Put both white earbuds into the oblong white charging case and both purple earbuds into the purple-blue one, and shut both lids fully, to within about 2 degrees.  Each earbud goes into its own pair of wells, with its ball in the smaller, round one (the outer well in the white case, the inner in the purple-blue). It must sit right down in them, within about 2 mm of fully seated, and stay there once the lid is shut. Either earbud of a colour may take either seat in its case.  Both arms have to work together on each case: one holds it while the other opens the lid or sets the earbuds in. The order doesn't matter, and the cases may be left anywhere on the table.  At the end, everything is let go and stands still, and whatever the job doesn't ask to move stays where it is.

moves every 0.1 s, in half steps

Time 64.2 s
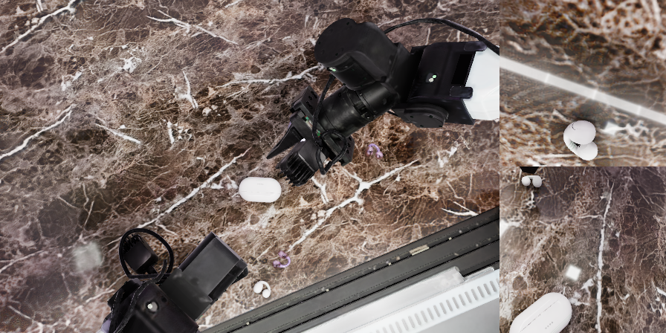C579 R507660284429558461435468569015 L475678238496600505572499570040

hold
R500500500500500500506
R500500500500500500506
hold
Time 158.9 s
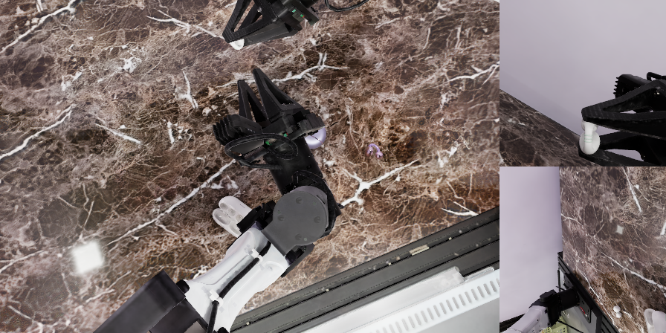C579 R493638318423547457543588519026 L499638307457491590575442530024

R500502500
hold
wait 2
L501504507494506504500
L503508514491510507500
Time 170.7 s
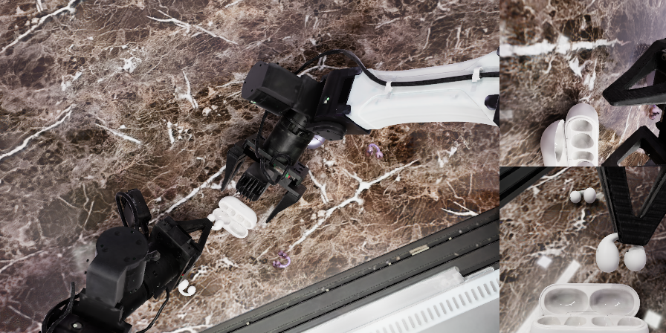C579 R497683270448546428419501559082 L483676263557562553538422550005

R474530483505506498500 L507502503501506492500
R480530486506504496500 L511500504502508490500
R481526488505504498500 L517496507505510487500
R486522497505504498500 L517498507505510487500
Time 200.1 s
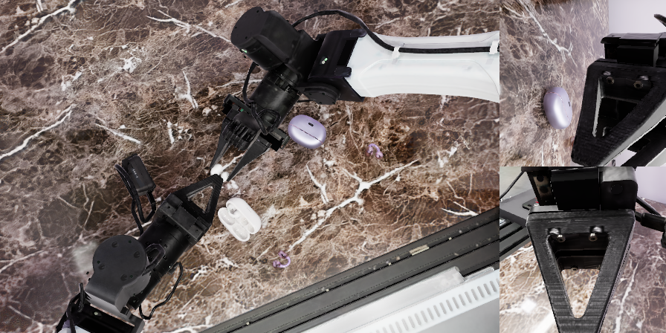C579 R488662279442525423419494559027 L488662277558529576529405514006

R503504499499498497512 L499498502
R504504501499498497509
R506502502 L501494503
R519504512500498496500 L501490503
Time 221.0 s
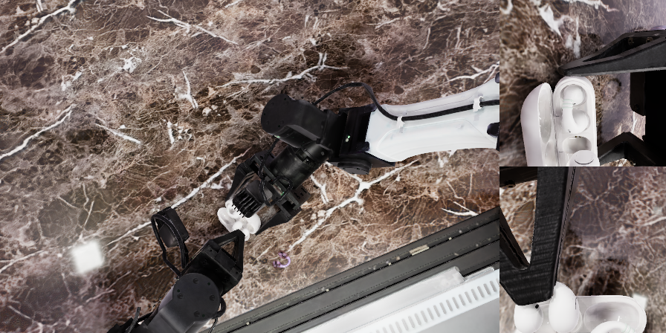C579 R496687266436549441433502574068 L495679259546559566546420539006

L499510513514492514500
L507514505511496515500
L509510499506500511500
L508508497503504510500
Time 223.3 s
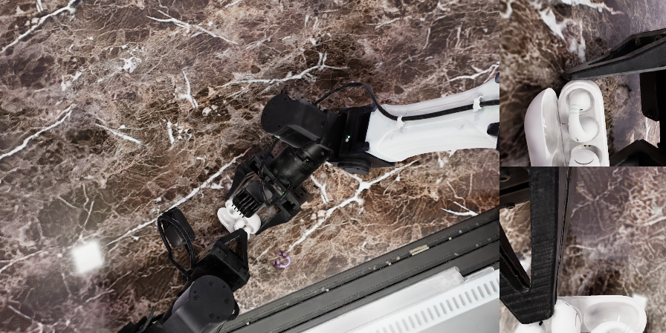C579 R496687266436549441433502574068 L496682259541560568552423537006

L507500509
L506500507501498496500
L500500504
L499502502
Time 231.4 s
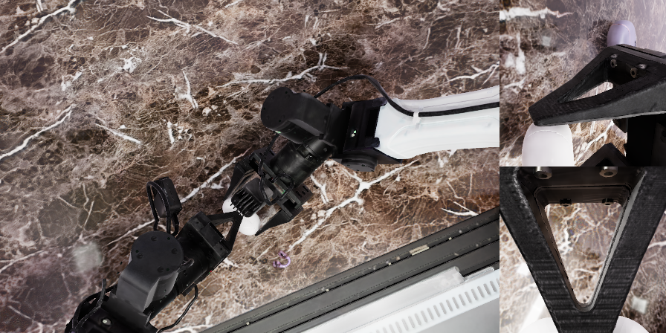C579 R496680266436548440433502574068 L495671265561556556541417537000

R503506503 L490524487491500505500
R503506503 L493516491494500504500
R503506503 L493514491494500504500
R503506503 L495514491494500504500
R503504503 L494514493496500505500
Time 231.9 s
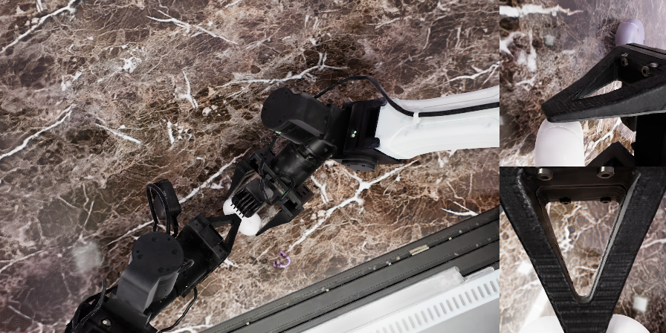C579 R496680266436549440433503574068 L494673264561557555542418539000

R500502504 L494512493
L495508496
R497496503 L496506499
R495494502
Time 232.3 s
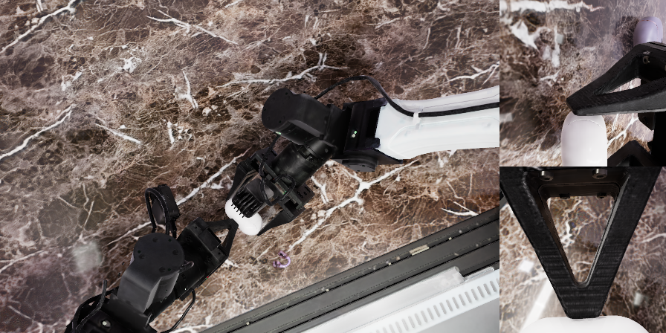C579 R496681266437550441433504574068 L493676262559561553544421542000

R496496500 L504490506
R497496501 L508480512507500494500
R497496501 L508480512507500494500
L508480512507500494500
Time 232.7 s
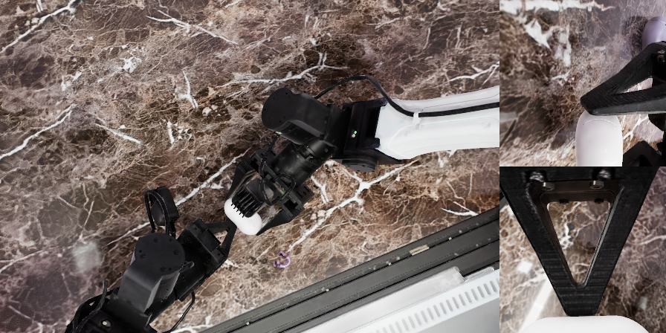C579 R496681266436549441433503574068 L493676262558562553545421542000

L508480512507500494500
L495492496500500500500
L483504483494500504500
L482506480491500505500
L476492473494500504500
L470482467496502500500
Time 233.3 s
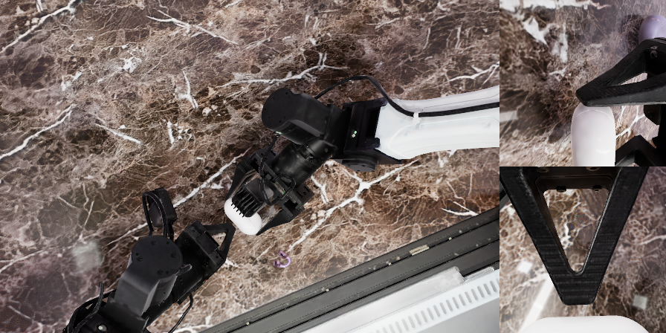C579 R496681266436549441433503574068 L492674261558561553545421542000

L470474468
L470476473499500497500
L481490482496502499500
L490502487496502499500
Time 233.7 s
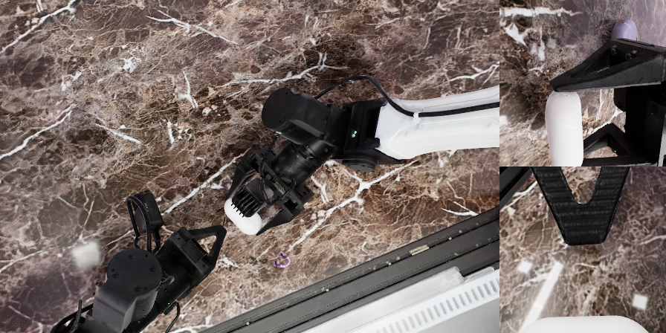C579 R496681266436549441433503574068 L489667260560557557542418538000

L493510491
L496512490
L496512490
L496512490
L496512490
L496512490
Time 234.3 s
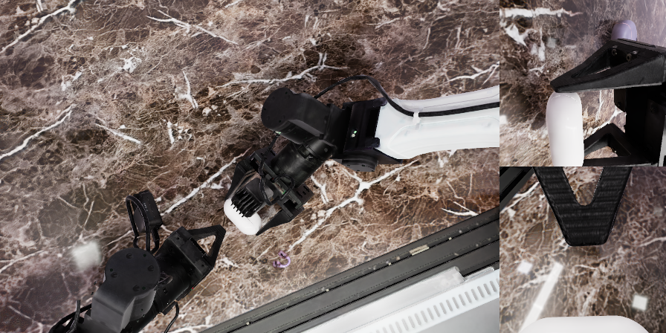C579 R496680266436549441433503574068 L489667260560557556542418538000

L496512490
L495510491
L497506492
L497502497
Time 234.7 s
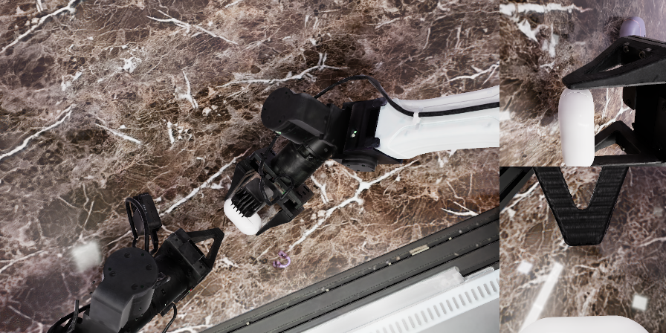C579 R496680266436549441433503574068 L488669259560559554543419540000

hold
hold
hold
hold
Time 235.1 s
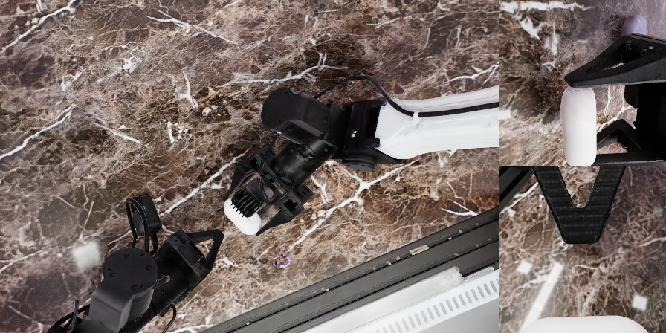C579 R496680266436549441433503574068 L488669259560559554543419540000

hold
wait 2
R503510499504500491500 L484504502495494502500
R503520499507502481500 L469508503489490506500
R495520496514502475500 L445498514486482507500
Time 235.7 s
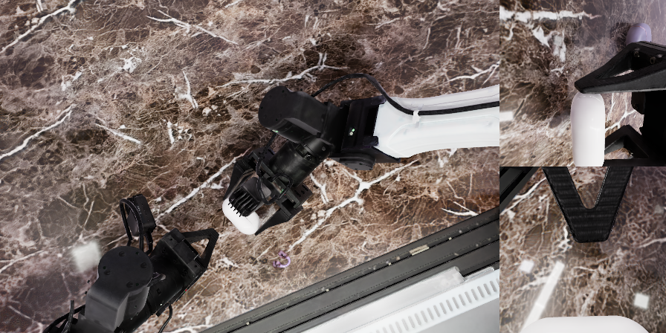C579 R495679266437550441433504574068 L485670259557561555543421544000

R490526494520502471500 L431486526489476506500
R489532489525502469500 L429472538491472505500
R491540486527500465500 L430460545496472505500
R496554488529502460500 L432458546494472504500
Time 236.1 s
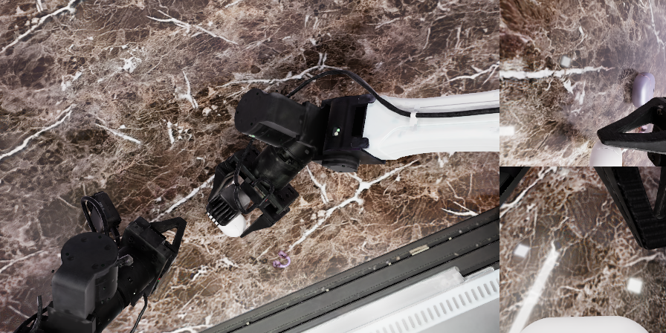C579 R489675265441559445433501574068 L473667264547565560537424554000

R499562491530502456500 L428460546493472506500
R510562496526502461500 L445468534496478505500
R511558494526502463500 L445468534496478505500
R510556496526502463500 L442468537496476505500
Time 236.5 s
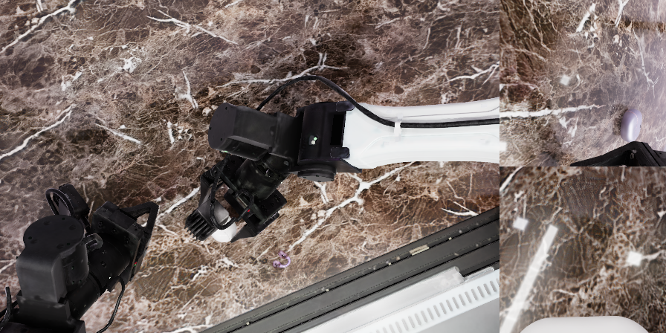C579 R486677263448571452434502575068 L464663269538567563531426560000

R502552494528502462500 L427460548498470506500
R505550493524500467500 L438462546500474506500
R511550494525500465500 L439468545498474506500
R515554495526500463500 L440472543497476507500
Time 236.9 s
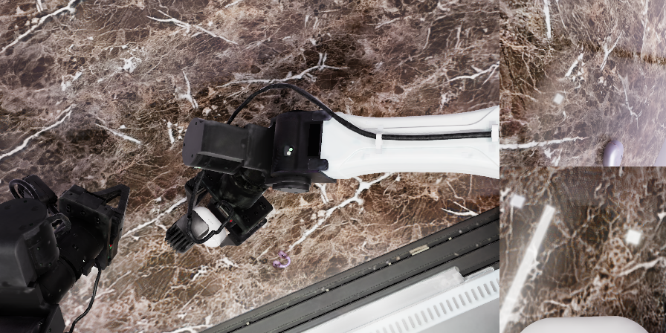C579 R483677262454578457434502575068 L456659274530567568525426563000

R512552498527500465500 L436468546498474506500
R514550497524500467500 L442468543500476506500
R517556496523500470500 L451472536500478506500
R513558499519500475500 L460478531499482504500
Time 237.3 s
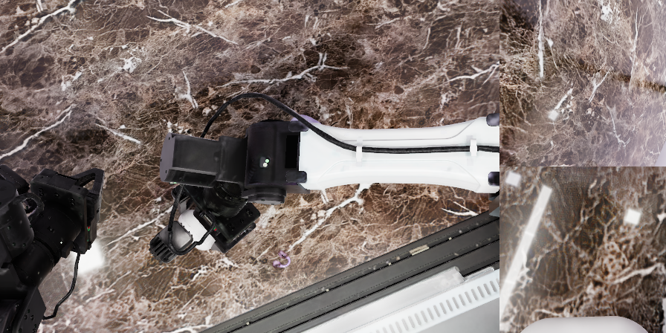C579 R479678261461585464434501575068 L447654280522568570519427565000

R511562500517500479500 L465480529499484504500
R513558499514500480500 L471484525499486502500
R511554500512500486500 L479486520499488502500
R510550497511500489500 L487488516499492502500
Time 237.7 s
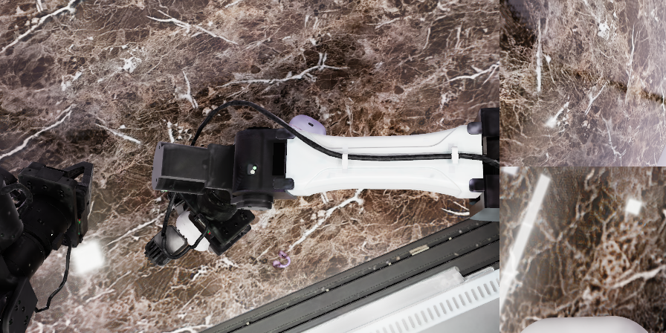C579 R479681261464587467434501575068 L444653282519568571517427566000

R507550499509498493500 L490488515499492502500
R505550498509498495500 L491488516502494501500
R507554499507498492500 L491490516502492501500
R512556498507498492500 L491490516502494501500
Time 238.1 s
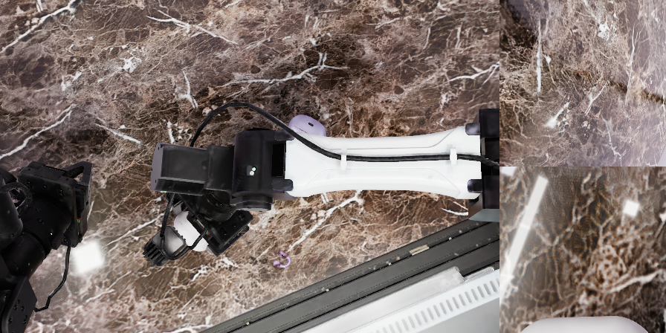C579 R478681261463587467434500575068 L444653282518569570517427566000

R516556498506498490500 L491490516502494501500
R518552499507498488500 L492490514502494501500
R518550499507500488500 L494490510
R518550499507500488500 L496492505
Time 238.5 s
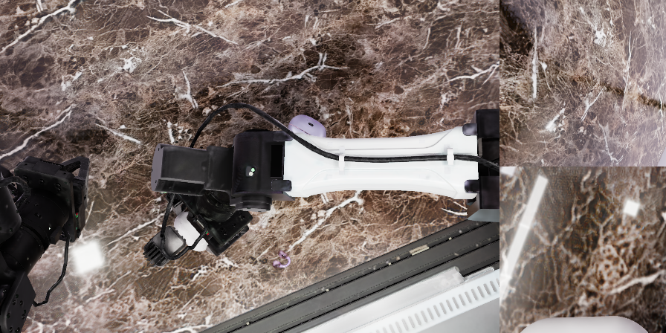C579 R478682261463587467434500575068 L443652283516568571516427567000

R518548499507500488500 L499496504
R518548499507498488500
R518546499506498490500
R516534498506498491500
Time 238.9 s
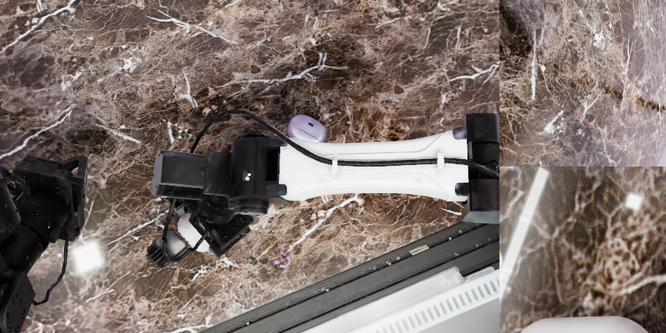C579 R479687260466589468433501575068 L443652284516568571516427567000

R513518501504500495500
hold
hold
hold
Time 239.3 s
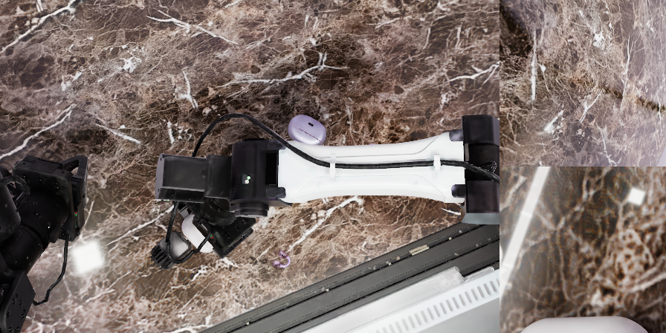C579 R480688260467589469433501575068 L443652284516568571516427567000

R501500498498500499515 L500500500500500500540
R501502496496500499515 L499502502500500500540
R503498499496500499511 L500502500500500500540
R500496500 L500500500500500500521
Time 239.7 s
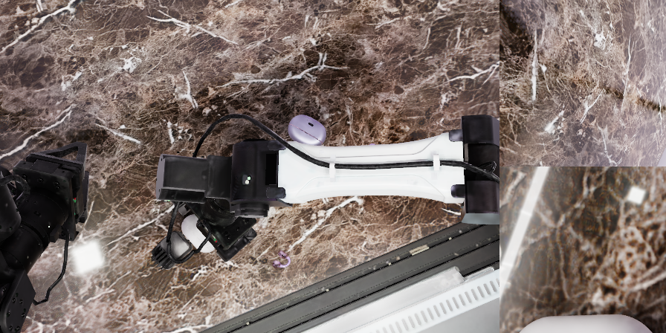C579 R480689260468589469433501575082 L443652284516569571516427567049

R511482504497500497500 L500500500500500500516
R520470510 L500498500500500500506
R528456516498500495500
R533444520497500492500
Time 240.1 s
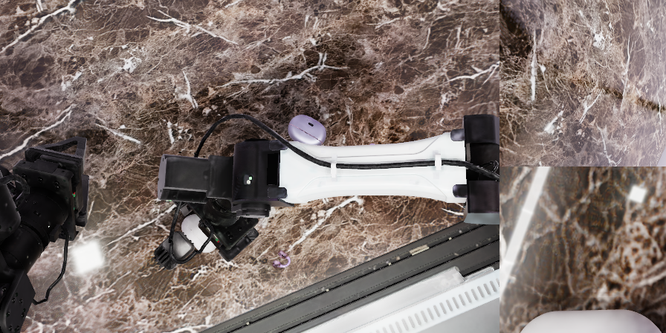C579 R481689260469590469433502574082 L443652284516568571516427567060

R530436521498500495500
R526430521
R515430521
R507428520496502505500
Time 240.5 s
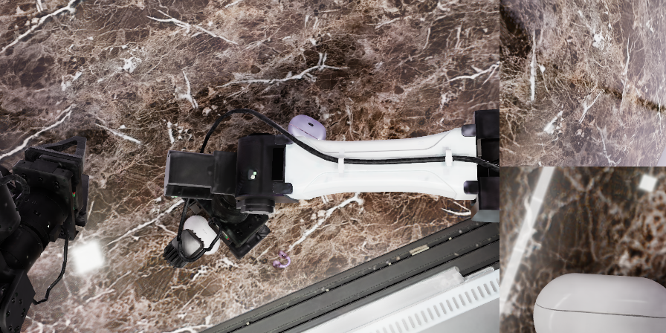C579 R486687261474592469432505573082 L443652284516568571516427567060

R499430519496504509500
R496432520496504509500
R493428519497504512500
R488428519497504514500
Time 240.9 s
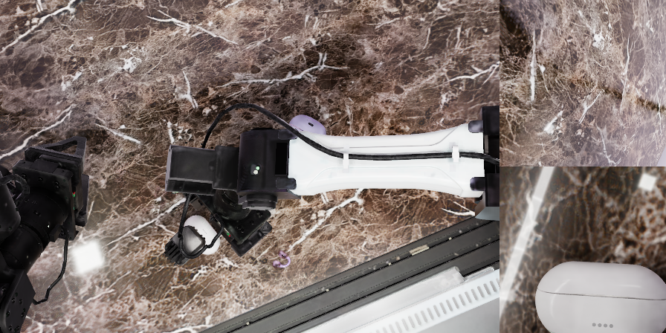C579 R486685262474592469433505574082 L443652284516568571516427567060

R485432516497504514500
R485438516497502514500
R488442514497502512500
R488442514497502512500
R488442514497502512500
R488442514497504512500
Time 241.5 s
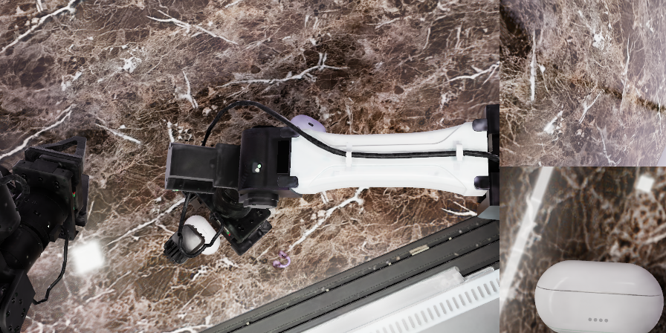C579 R486684262473591470433505574082 L443652284516568571516427567060

R488442514497504512500
R488444513497504512500
R491456507496502509500
R494476498
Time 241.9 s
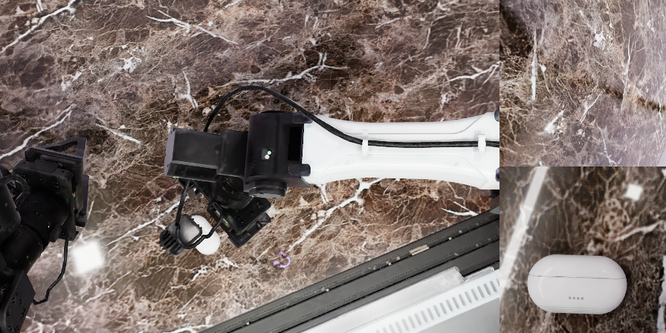C579 R485676265467590470434501575082 L443652284516569571515427567060

R497498492
R499508491
R499510491
R500510494
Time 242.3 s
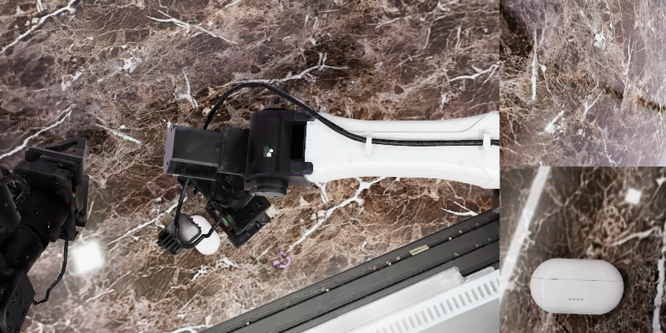C579 R484675265467589469434501575082 L443652284516569571515427567060

R501512496
R501512498
R500512500
R500512500
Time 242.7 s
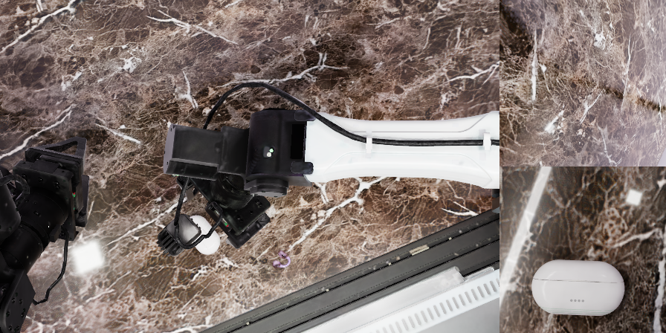C579 R484675265466589469433501575082 L443652284516569571515427567060

R502514501
R502514501
R502516501
R502516501
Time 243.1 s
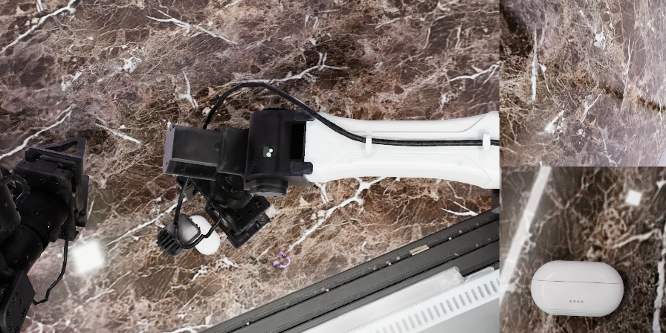C579 R484675265467589469433501575082 L443652284516569571515427567060

R503512499
R502506501
hold
hold
hold
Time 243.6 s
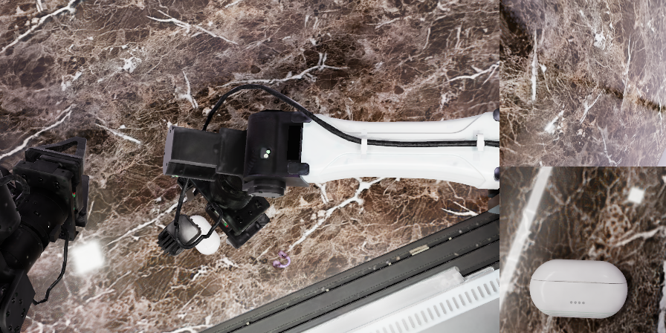C579 R484677265468589469433502575082 L443652284516569571515427567060

R502492505500506500495 L506496507505506504523
R506486513500514500495 L513492512510510506523
R521486528502528494491 L529486518518522514515
R536486540504538489491 L543482526529532520500
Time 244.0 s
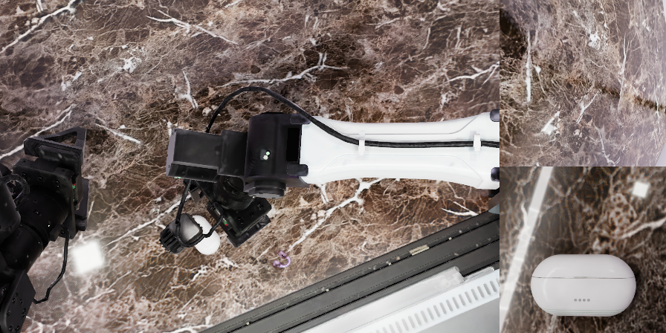C579 R487680265471590469438507578074 L444651285516567573519425564082

R544470556507548488491 L561482525533542526500
R542450568510554491500 L569488521536546529500
R544446574512558492500 L570498513535546531500
R549452571512560487500 L572500509535546531500
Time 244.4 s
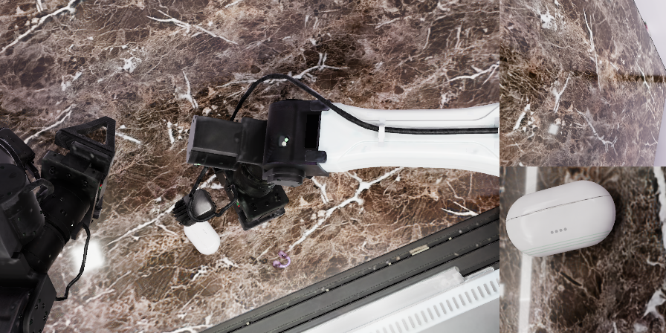C579 R494679272473594477459511590068 L453648288524557578538420547082

R557464568511560483500 L571498505538546530500
R565472565511558478500 L572496503538546530500
R572476563512558477500 L574496497538546530500
R574474564511556478500 L578494494538546528500
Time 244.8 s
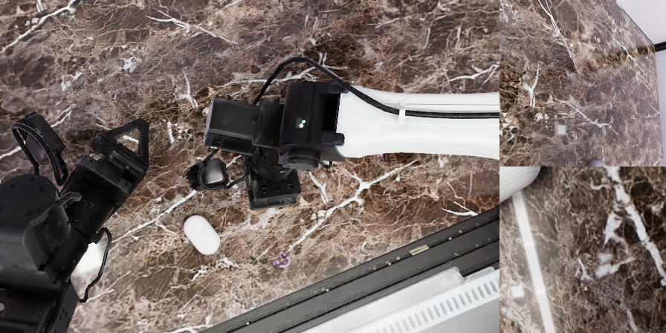C579 R502678279479597485485512598068 L462646288532548582555421525082

R572470563511556478500 L580496489540546529500
R572468563511556478500 L579496484540546529500
R572468563511556478500 L579496480543544528500
R575470560511556478500 L578492477543544528500
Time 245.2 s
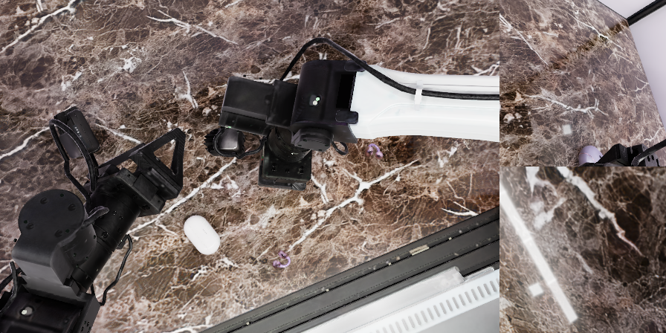C579 R510677287486599491512510599068 L473644287542538582567426500082

R576472558511554478500 L577496470543542526500
R572470557510552480500 L576496466542542525500
R566470556510550480500 L574500461542540525500
R564472556511548483500 L571500457542540525500
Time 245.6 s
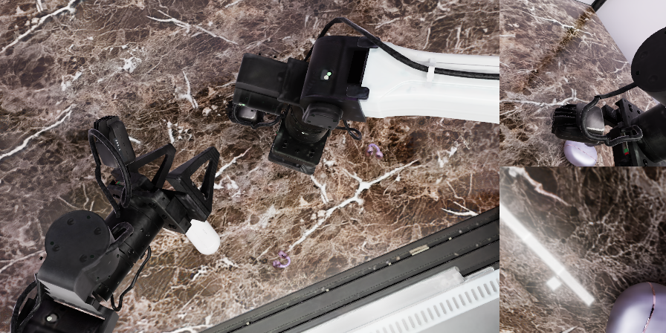C579 R517677294494600494536508593068 L482642283553529580573436476082

R555472546510540485500 L570496455546540525500
R548472536512530487500 L569490452549540524500
R533472524509518493500 L568486448551538523500
R524470516510510497500 L568480443554538522500
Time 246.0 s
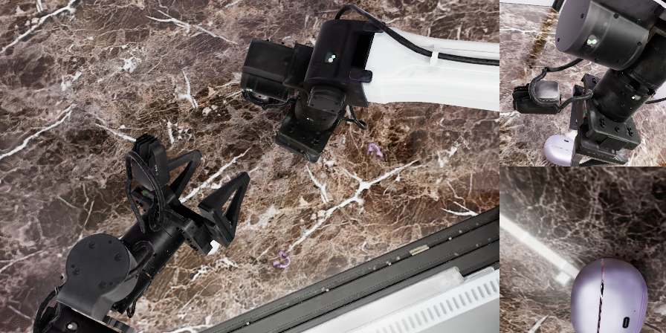C579 R521677298498600495549505587068 L492640277563520575573450452082

R516470513509504499500 L564480437556536520500
R516470513509502499500 L560480436557534519500
R516470513509502499500 L555480432558534517500
R516472513509502499500 L554478429561532516500
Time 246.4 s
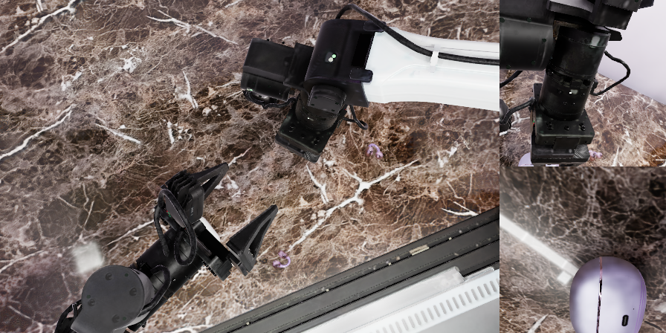C579 R521677298499600495550505586068 L500637270572508568567469433082

R514472512509502499500 L550476423561530514500
R513474512508500501500 L547474420562530512500
R512482509 L540476415562528512500
R509496506 L536476415563526510500
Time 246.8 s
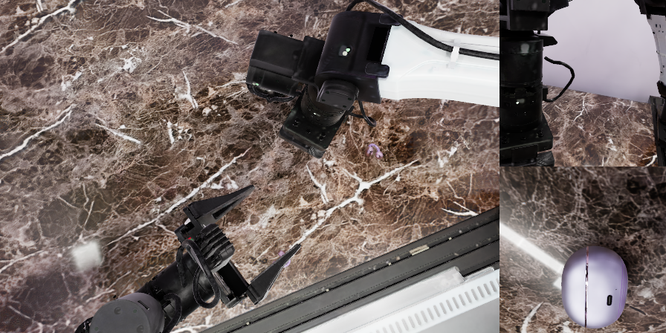C579 R522672299497600499551502586068 L507633260581495559559492419082

R507506503 L531480411561524509500
R503512499 L527484416555522507500
R501510498 L517490429545518505500
R499508497 L511496440539516505500
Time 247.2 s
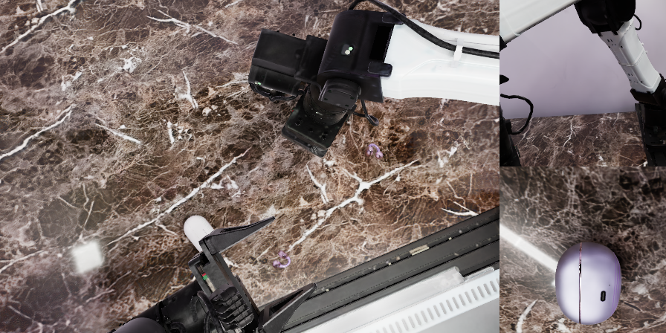C579 R523672300498600500551501586068 L511629251586485549551512415082

R499508497 L509502445532514506500
R499508497 L508506447527514507500
R499508497 L509510450523512507500
R499508497 L506512457519510506500
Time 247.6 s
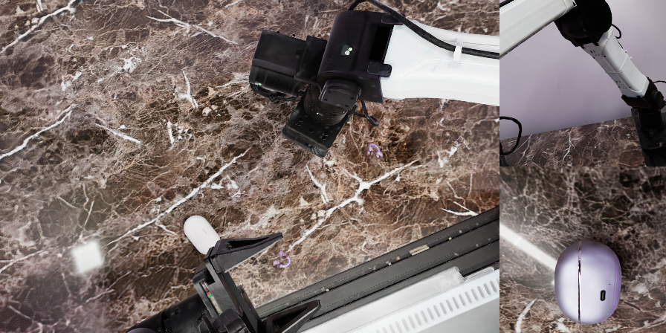C579 R524672299498600500551501586068 L512628246588481544547523415082

R496506499 L503510460517510505500
R496504499 L502510462516508504500
R496504499 L502512462516510504500
R496504499 L503516467511508504500
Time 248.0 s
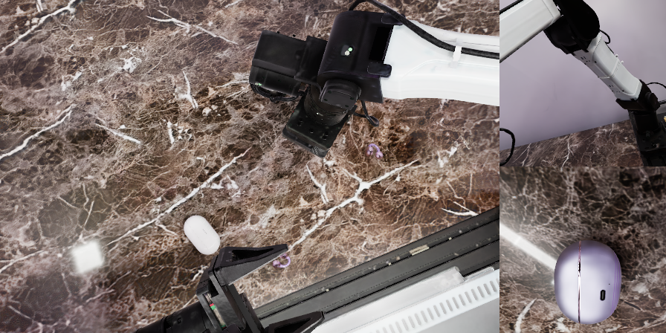C579 R524672299498600500551501586068 L513628244589479541546528415082

R496504499 L500520474507506505500
R496504500 L500522478504506506500
R497504501 L499522482502506505500
R497504501 L499522482502506505500
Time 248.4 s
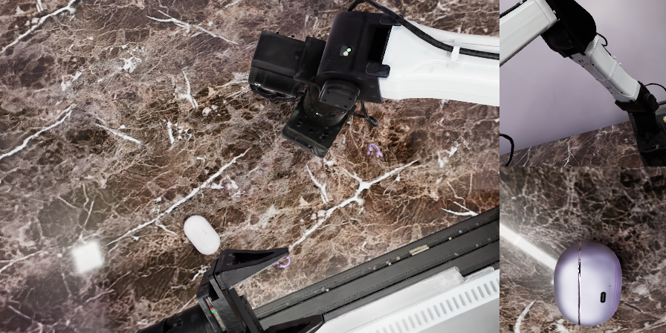C579 R524673299499600499551501586068 L513628243589479540545529416082

L499522482502506505500
L499522482502506505500
L499522482500506504500
L500518485
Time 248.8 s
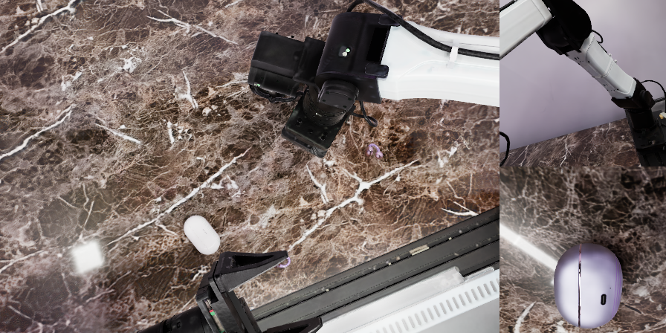C579 R523673299498600499551501586068 L513630242590480539544530415082

L502510490
L502502494
L501500496
hold
